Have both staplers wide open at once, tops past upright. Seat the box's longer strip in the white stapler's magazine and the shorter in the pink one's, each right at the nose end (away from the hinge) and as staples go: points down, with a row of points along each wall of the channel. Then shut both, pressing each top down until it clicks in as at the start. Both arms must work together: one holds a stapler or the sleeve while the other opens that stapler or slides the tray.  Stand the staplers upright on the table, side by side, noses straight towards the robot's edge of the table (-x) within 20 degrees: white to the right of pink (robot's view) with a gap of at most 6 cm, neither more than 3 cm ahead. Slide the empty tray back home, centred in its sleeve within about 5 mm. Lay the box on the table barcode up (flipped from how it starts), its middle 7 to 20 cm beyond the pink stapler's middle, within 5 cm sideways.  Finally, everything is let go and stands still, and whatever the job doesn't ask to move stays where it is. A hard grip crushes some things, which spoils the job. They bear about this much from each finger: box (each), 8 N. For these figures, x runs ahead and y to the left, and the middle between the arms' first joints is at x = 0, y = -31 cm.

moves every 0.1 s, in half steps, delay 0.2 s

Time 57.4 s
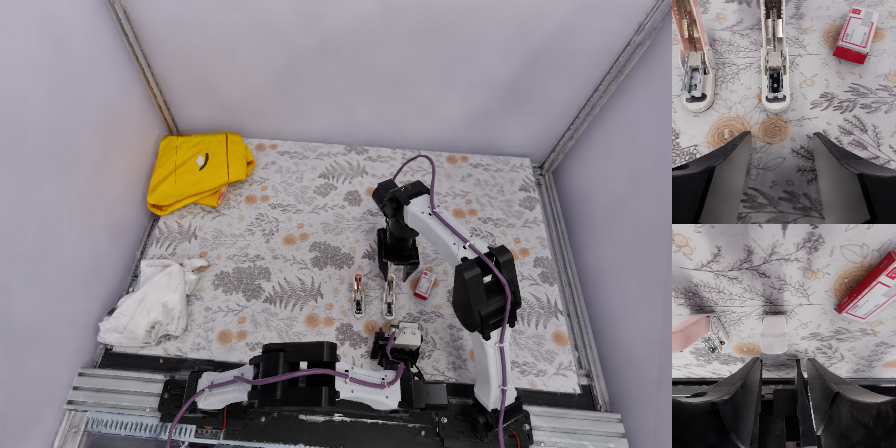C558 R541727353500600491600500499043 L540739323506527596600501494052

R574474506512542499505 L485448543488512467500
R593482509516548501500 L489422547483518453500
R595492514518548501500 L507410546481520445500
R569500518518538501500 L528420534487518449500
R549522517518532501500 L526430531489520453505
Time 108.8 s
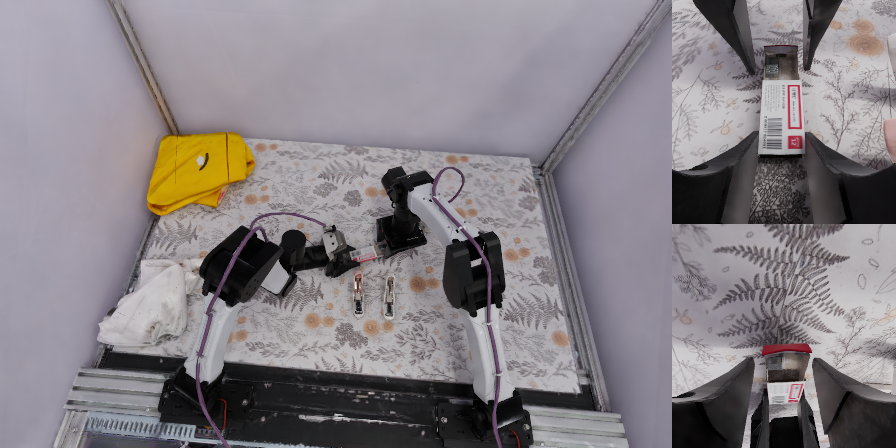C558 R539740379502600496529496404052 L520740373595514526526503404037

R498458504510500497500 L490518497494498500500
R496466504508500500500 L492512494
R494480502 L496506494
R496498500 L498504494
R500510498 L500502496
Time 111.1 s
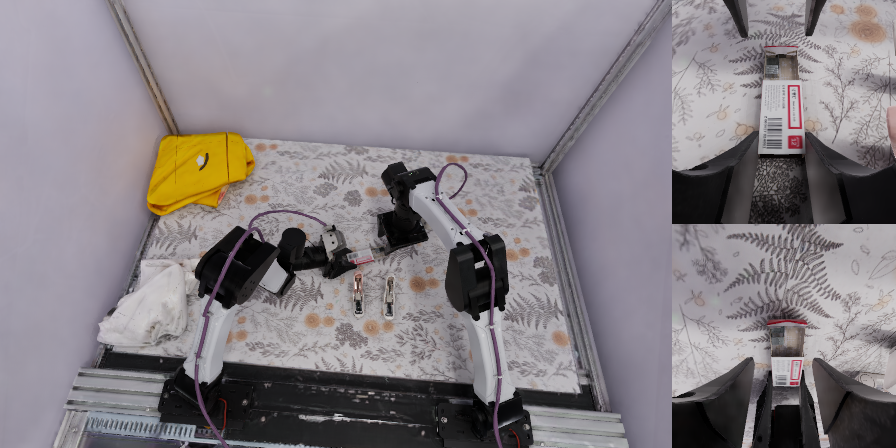C558 R538734379503600500528500404052 L518742372594521526527500404037

L502502504
L500502504
hold
hold
hold
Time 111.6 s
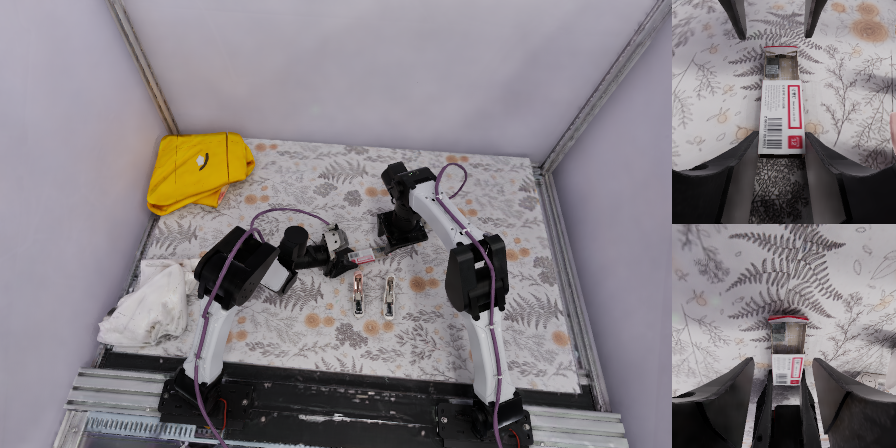C558 R538734379503600501528500404052 L519742372594522526526500404037

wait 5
R504506502
R508516502500504500500
R512528501
R514536501
R510536503
R506534508506504502500
R505516514506504504500
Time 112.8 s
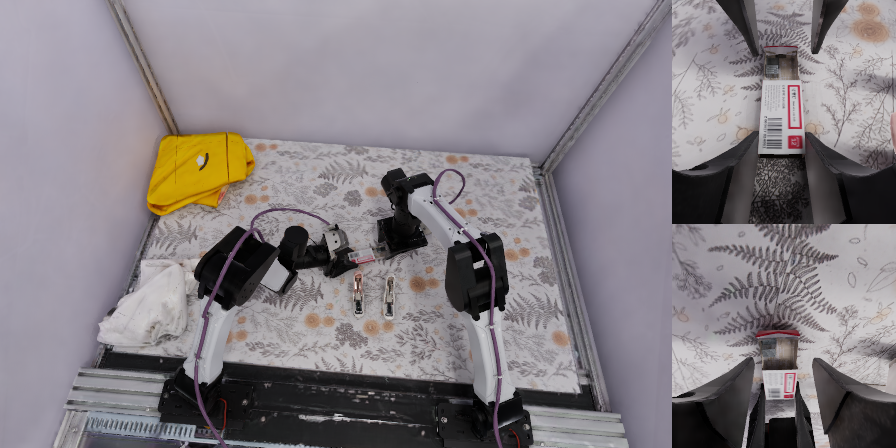C558 R539740377504600498528497404052 L519742373594522526527501404037

R503502518508504504500
R503490518508504504500
R505490514506504502500
R507488510504504502495
R507486510504504502495
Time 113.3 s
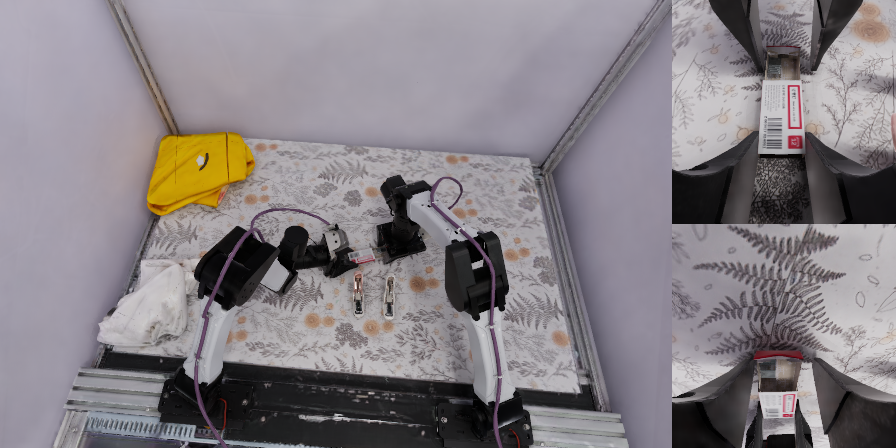C558 R539745377503600499528498404052 L519742373594522526527501404037

R507486510504504502495
R504488508504504500495
R502488506502502500495
R498488504502500500495
R498488504502500500495
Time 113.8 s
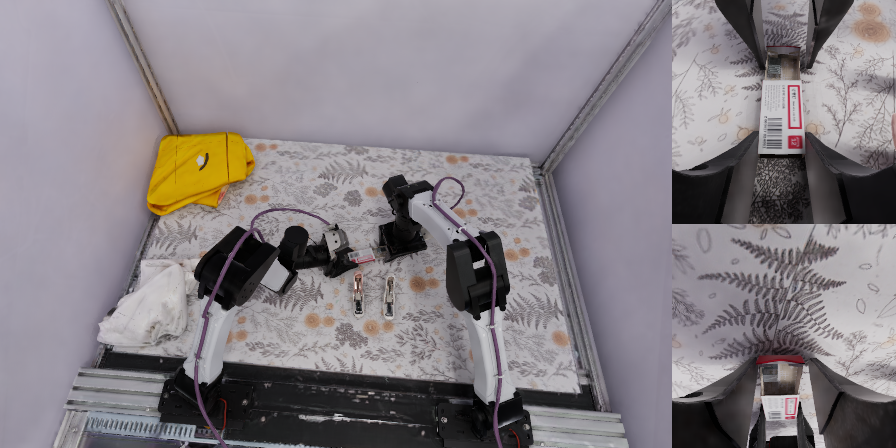C558 R540745378503600499527499404044 L519742373594522526527501404037

R498488504502500500495
R498488504502500500495
R498488502502500500495
R500490500502500500495
R500492500
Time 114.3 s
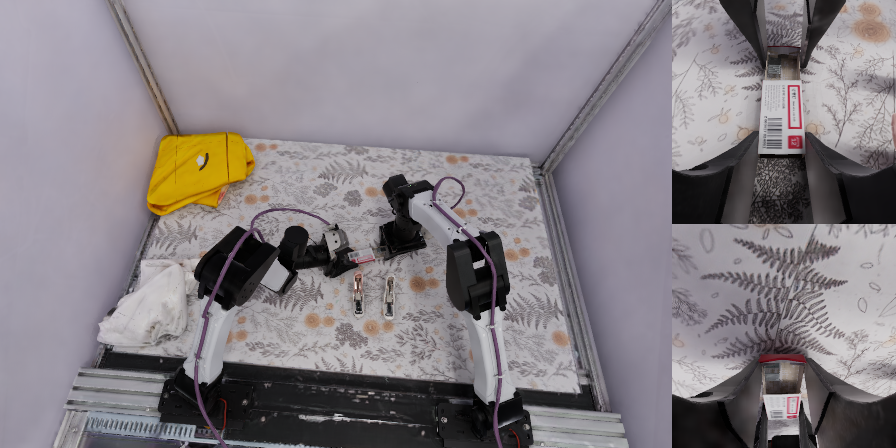C558 R540745378503600500526499403036 L519742373594522526527501404037

R500496498
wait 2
R502500498
R506500500
R512500501
R516500501
R516500501
R516500501
R514504499
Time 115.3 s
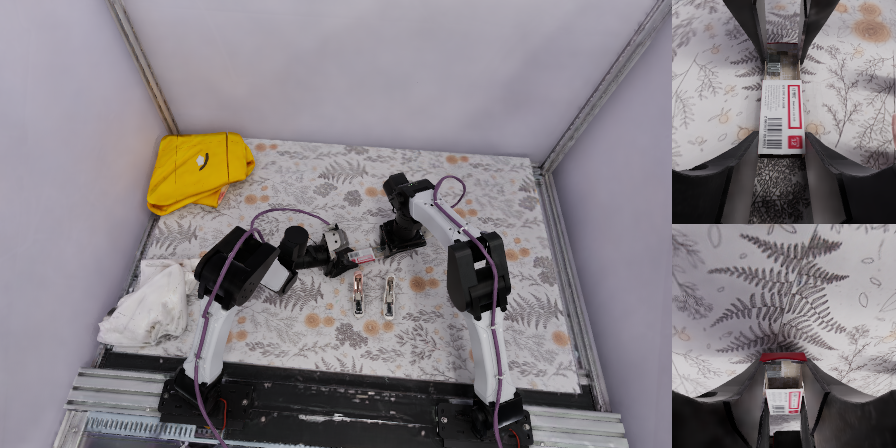C558 R540743379502600501526500403033 L519742373594522527527501404037

R512506499
R510508497498498498515
R510508497498498498515
R508508498498498498511
R506508498
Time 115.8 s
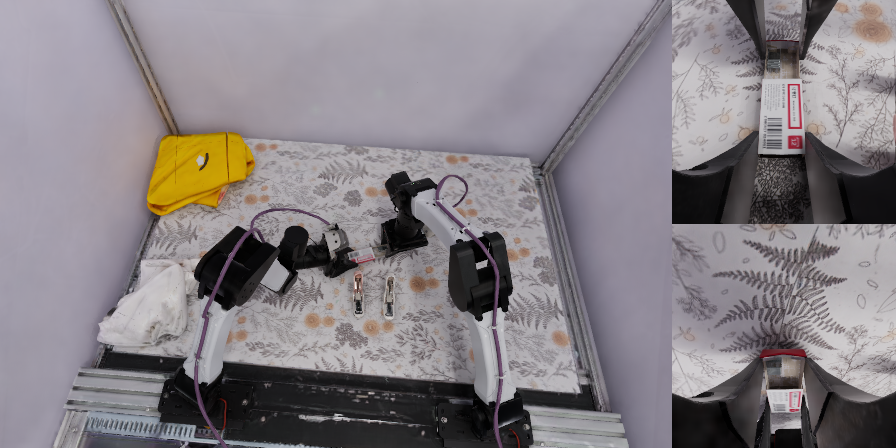C558 R541743379502600501525501403042 L519742373594522527527501404037

R504508496
R502506496
R502500494
R502494494
R502480494
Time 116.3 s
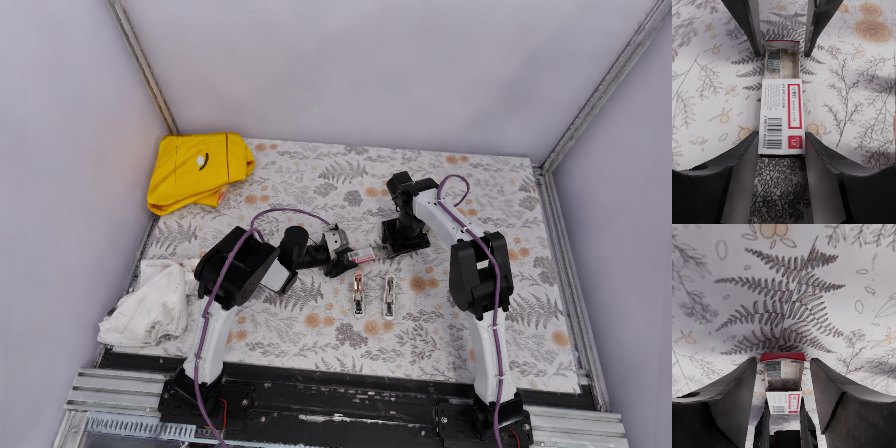C558 R542743379503600501526501403048 L519742373594522527527501404037

R500464494
R494454500500500504500
R489444511501500510500
R489452511503500510495
R488466509503500510495
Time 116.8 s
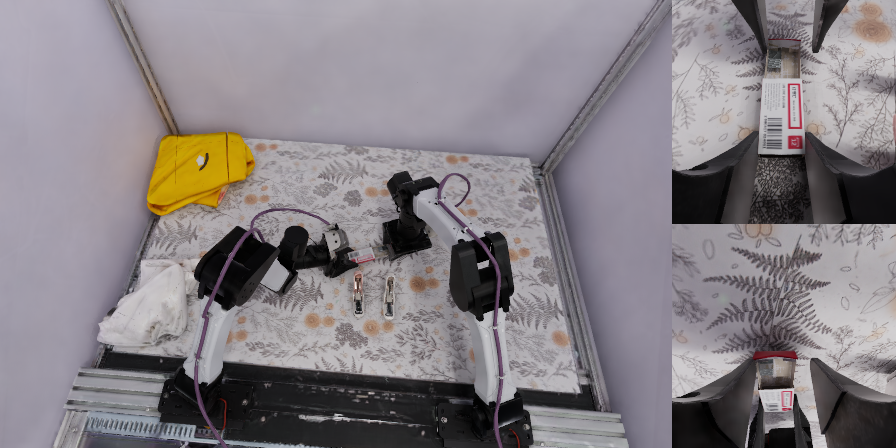C558 R542741378504600499526498403048 L519742373594522527527501404037

R492482500498500508495
R490488501498500506495
R488488503500500506495
R488488507502500506495
R488490507502500506495
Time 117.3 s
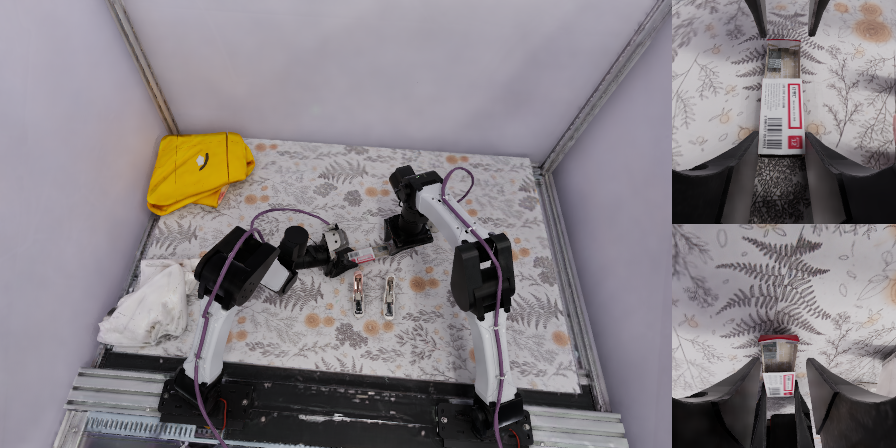C558 R542737378502600499526498404039 L519742373594522527527501404037

R492492506502500504495
R494496504500500504495
R498498502500500502495
R500502500500500500495
R502504498500500498495
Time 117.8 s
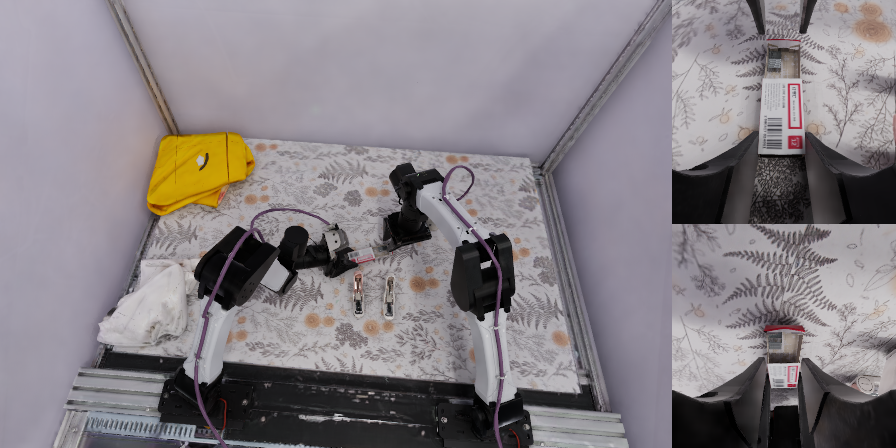C558 R541735379499600500526500404031 L519742373594522527527501404037

R502504498500500498495
R502504498500500498495
R502504498500500498495
R502504498500500498495
R502504498500500498495
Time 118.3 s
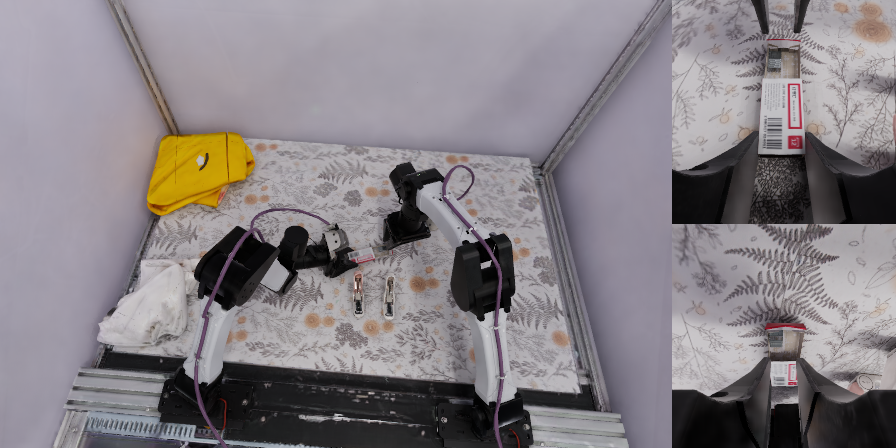C558 R541735379499600500526500404024 L519742373594522527527501404037

R502504498500500498495
R502504498500500498495
R502504500500500498495
R502502500500500500495
R500500502500500500495
